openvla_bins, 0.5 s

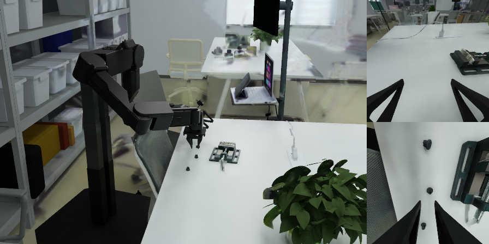R 57 117 1864, 3 87 49, 99 5 -15, 28. L 140 9 2109, 89 43 -16, -32 32 -89, 99. Camera 813, 0 -94 -34

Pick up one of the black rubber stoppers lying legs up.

130 137 135 129 122 128 72 128 128 128 128 128 128 252
